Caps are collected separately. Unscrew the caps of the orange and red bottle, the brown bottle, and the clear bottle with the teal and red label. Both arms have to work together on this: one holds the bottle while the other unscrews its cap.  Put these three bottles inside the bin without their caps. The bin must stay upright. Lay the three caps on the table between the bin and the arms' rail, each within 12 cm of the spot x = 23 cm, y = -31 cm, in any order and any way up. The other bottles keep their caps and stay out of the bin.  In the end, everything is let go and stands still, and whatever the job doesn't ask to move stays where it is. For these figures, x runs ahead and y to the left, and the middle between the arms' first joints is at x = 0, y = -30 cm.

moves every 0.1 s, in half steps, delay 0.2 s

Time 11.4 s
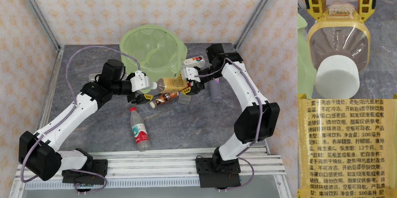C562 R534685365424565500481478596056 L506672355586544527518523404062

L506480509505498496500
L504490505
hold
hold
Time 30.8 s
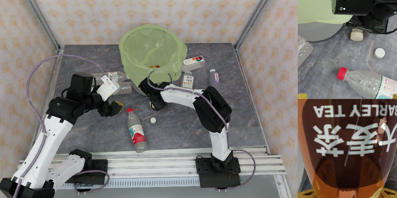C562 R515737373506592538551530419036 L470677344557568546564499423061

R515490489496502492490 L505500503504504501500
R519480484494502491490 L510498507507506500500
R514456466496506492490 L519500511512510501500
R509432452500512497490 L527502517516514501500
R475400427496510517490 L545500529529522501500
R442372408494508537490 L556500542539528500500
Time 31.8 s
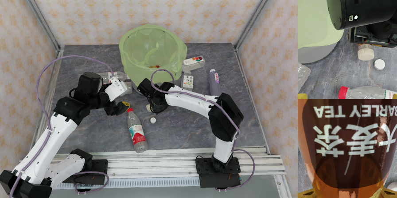C562 R508717359486594531544534417036 L482679347565562544547512413061

R499428492468502560490 L569530531537528504500
R499452492475500546490 L552528524528520502500
R491472484482496529490 L531516519522512500500
R485476482491496520490 L517510514514506500500
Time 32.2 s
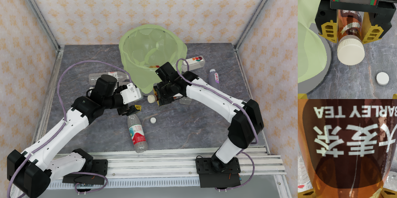C562 R511705361459589520527533410036 L493685349571558540532525408061

R483474486497496515490 L508508513512504501500
R486476488499498512490 L506510512509502501500
R489476492500498510490 L506510509507502500500
R489476492500498510490 L506510509507500500500
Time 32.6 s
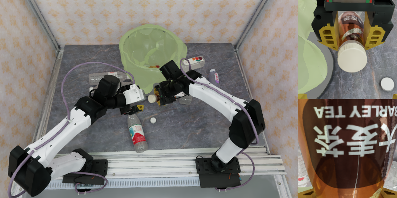C562 R510705360455588516527530409036 L495685350572557541529528409061

R490478493501498508490 L505510506
R492484497501500506490 L504508505
R496492499 L502504504
R496498502
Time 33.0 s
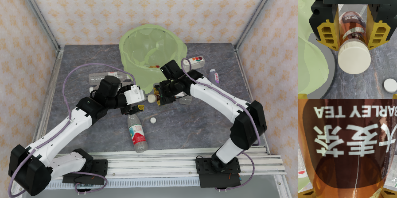C562 R510702359452586516527531409036 L495686351572556542529531409061

R498498503
hold
R498498503
hold
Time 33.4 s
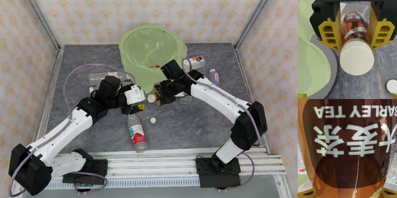C562 R510702359452586515526531409036 L495686351572555543529532410061

R498498503
R499500504
R499498504
R498498503
hold
L513506502499500502500
R499500504 L530514506499498504500
R498498503 L541522514499496504500
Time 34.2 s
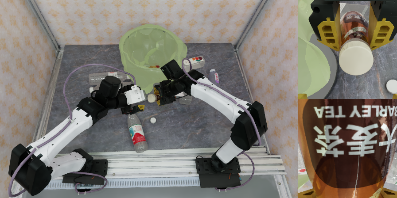C562 R510702359452586515526531409036 L496687351572555542529532410061

R499498504 L546520525500494503500
L540510533503490500500
L538500534505490496500
L530486531505492493500
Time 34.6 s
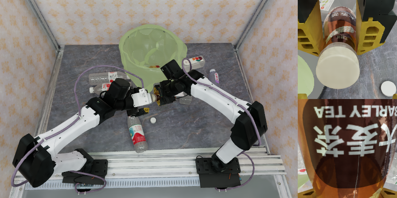C562 R510702359452586515526531409036 L502695351569561540525531408061

L524478529506492492500
L516472523504494491500
L513468519504496491500
L513466516504496491500
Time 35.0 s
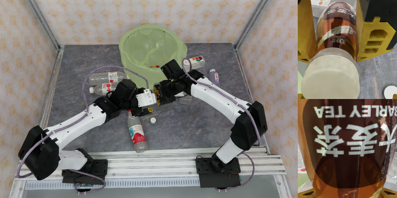C562 R509701359451586516526532409036 L505697353567562541527532409061

L511468515504496491500
L511468515504496491500
L511470515503496492500
L508474513503496495500
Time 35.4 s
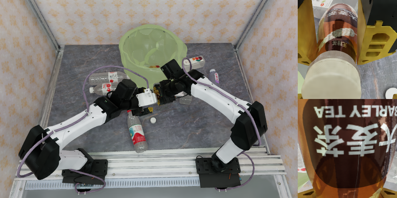C562 R509701359451586516526532409036 L505697354568561542527532409061

L506484509
L500496503
hold
hold
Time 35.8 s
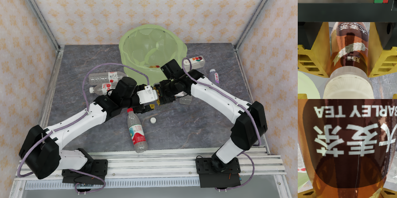C562 R509701359451586516526532409036 L506693356569558544530533410061

hold
hold
L498502499500502500460
L498502499500502500460
L498502499500502500460
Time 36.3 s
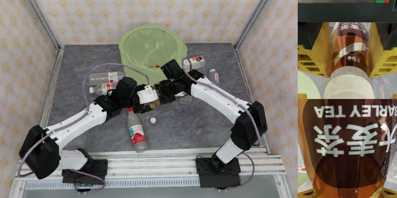C562 R509701359451586516526532409036 L506693355568558544530533410045

L498502499500502500464
L500502497500502500464
L500502497500502500464
L501502498474482484490
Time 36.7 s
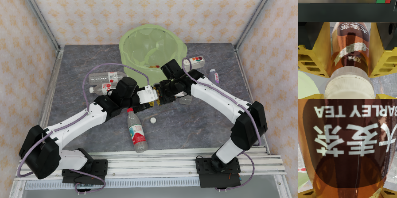C562 R509701359451586516526532409036 L506693356568558544530533410037

L500502497451462468490
L502502497422438451490
L502502497401422439490
L502502497388410429490
L501502496381404426490
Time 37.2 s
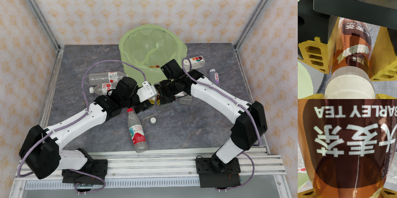C562 R509702359452586516527532409036 L506693356568558544553503415037

L501500496377402421490
L500500497377400421490
L498498496375400420490
L497496493375400420490
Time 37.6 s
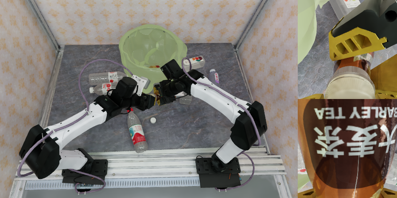C562 R510702359452586516527532409037 L505694356568559544574446460037

L497496493380404424490
R497498498 L497494491385408427490
R493496495 L494492488406424439490
R492496494 L489488485424440452490
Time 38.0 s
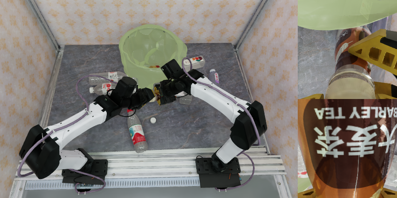C562 R511702360453587517525531408037 L505695355567560544551420532037

R492496494500496503490 L481484482451462468490
R493496495 L477480477470478479490
R495496497 L482482477484490489490
L487486481490496493490
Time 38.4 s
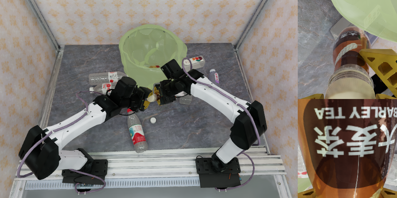C562 R509702360452586516525531408037 L504694354567560544524427563037

R505502496 L488498486492498497490
R507502497 L486504488493498500490
R507502497 L486504488494498501490
R507502497 L485504490494498501490
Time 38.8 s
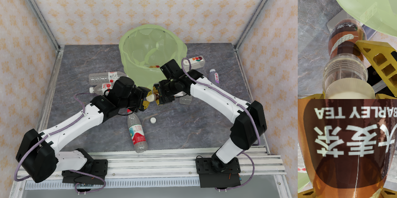C562 R509702360451585516525532409037 L504692353569558543521427565037

R507502497 L488504489
R507502497 L491508491
R507502497 L495512494
R507502497 L496512495
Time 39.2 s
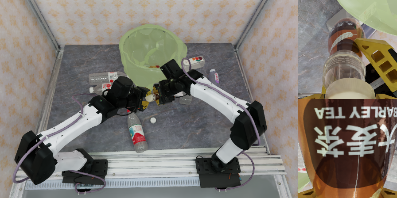C562 R509702360451585516525532409037 L503691352569558544520427566037

R507502497 L497508498
R507502497
R506500499
R504500501
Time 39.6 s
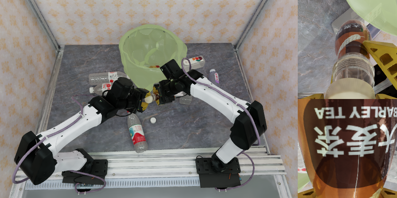C562 R509702359451586516525531409037 L502693352568560542521429567037

hold
hold
hold
R537492504517486483490 L495508494497500508490
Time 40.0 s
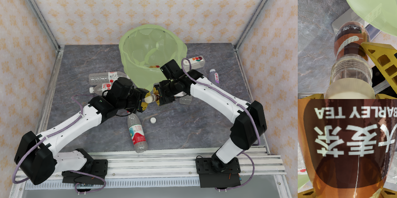C562 R509702359452586515526531408037 L502693352568560542521429567037

R573484504532472464490 L485516487494500513490
R602446511550458449490 L485520480491502520490
R622410521563452444490 L489518478493504524490
R616390532569448443490 L498514479493506527490
R608392534566446441490 L504510483496506527490
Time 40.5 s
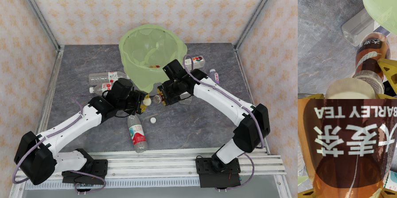C562 R519696359463590524546540421037 L500696349564566538525435572037

R591408534558444438490 L509518487497506529490
R580420536552444436490 L505532489494506533490
R565426540547440433490 L505538489493506534490
R554424545547438433490 L505536489492506533490
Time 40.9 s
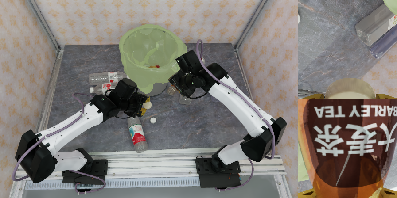C562 R532679365474586543574546452037 L501697345559573533533440573037

R537426555547428426490 L506536487493506534490
R525438566544422419490 L505538486492506536490
R508448583542412405490 L504544483491508538490
R495452599542404395490 L505548482489508541490
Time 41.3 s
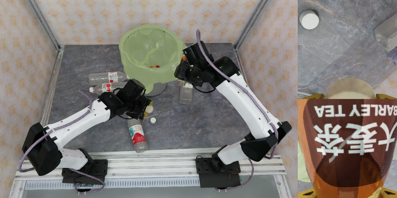C562 R536665370481580557596528491036 L503702342551582526543449575037

R480456608543398389490 L507552480487508542490
R473458613544396384490 L509552477486508544490
R464464614544396382490 L506554475486508544490
R456466618544396382490 L503556475486506544490
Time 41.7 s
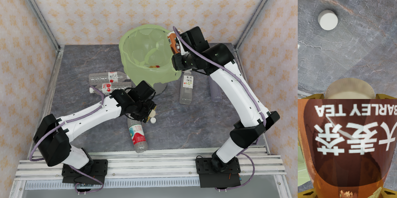C562 R533657384487575565589479541036 L506707339539590518553462576037

R448478620543398379490 L501558474485506546490
R444488619543398379490 L499558473485504546490
R439514619539402381490 L501560474485504546490
R432534618535406383490 L499562473488504545490
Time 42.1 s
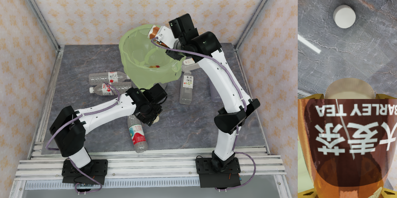C562 R525654399490569572533434568036 L510714336526596509562476575037

R431556610528420400490 L500562476490502542490
R430572600522432416490 L496560478490502539490
R437580580515446437490 L493556483493500534490
R440580568510454454490 L491552489497500529490
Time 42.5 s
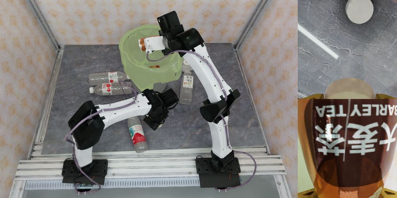C562 R517663413492567573465429561036 L514722332513599502566490574037

R443584553504460466490 L491550491497500525490
R444592546498462474490 L493550493500502522490
R445606537491464481490 L492554497502502518490
R447620534486464485490 L490556498501500516490
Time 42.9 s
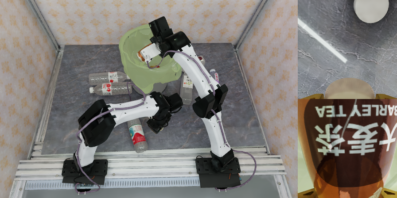C562 R512677419493571570438442552036 L515728331507600499567496574037

R452618530484470491490 L488558499501500516490
R455614530486474495490 L482564497500500517490
R465592529491482499490 L481558496500500517490
R475570529493488503490 L479552495500500517490
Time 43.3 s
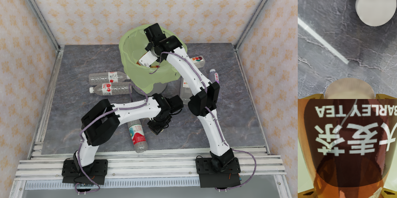C562 R507693420490579561425454547036 L515732331506600499567497574037

R482546526499494504490 L482540497501500516490
R486534524501496506490 L485534497502500514490
R487526522503498507490 L483534496501500516490
R488528521 L481532496501500516490
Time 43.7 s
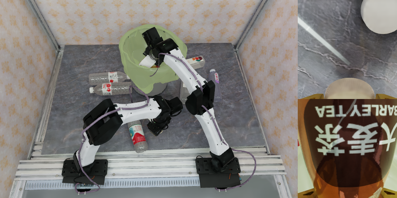C562 R505699421488580558422456545036 L515734330505600498567498574037

R490528518 L481532496501500516490
R490526518 L481532496501500516490
R492524514 L483528496502500514490
R492518511 L488516496502502511490
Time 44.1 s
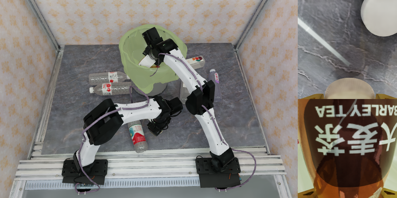C562 R505700422487580559422455544036 L514736330503600498567499574037

R495518507 L494504498
R496516502 L496498499
R500510500 L497498500
R501504498 L498498499
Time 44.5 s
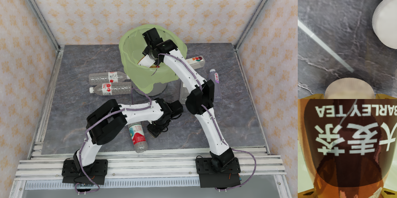C562 R504702423486579559423453544036 L513738330499600500568501574037

L498498499
L498496499
L498496499
L500494500
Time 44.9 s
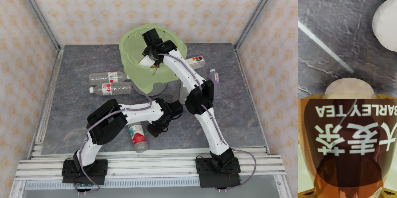C562 R504703423486580559423454544036 L512739330498600500568501574037

L501496498
hold
hold
hold
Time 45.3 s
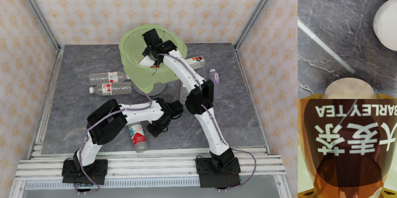C562 R504703423486580559423454544036 L512738330498600500568502574037

hold
R500496500500500500522 L500498500498500499540
R500496500500500500522 L500500500498500499540
R500496500500500500520 L500500500498500499540
L502498501498500499513
L500498500498500499508
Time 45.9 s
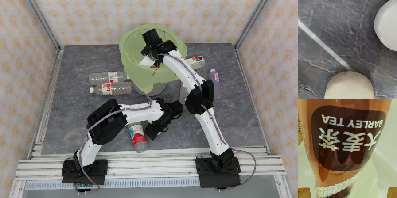C562 R504703423486580559423454544057 L512738330498600499568502574078

L503498500
hold
hold
R502508497
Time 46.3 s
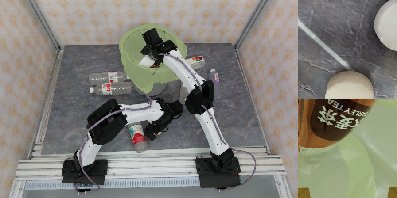C562 R503701424485579560423453543057 L512738330498600499568502574085

R497496493494510513500 L492486494498500503500
R494482491491520528500 L481472489495500507500
R494454488487538550500 L482440487494526508500
R493430485485550567500 L486410488494554505500
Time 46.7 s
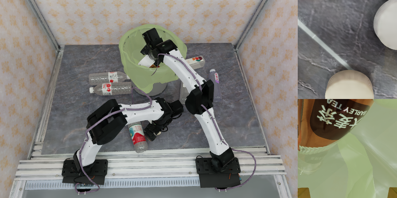C562 R503701423484580559426451546057 L512737330496600499568503574085

R499406480485556575500 L496392492497598500500
R504378476487558578500 L496390492497632498500
R503358471491556576500 L480404483497656500500
R504354466490556574500 L471416475498668503500
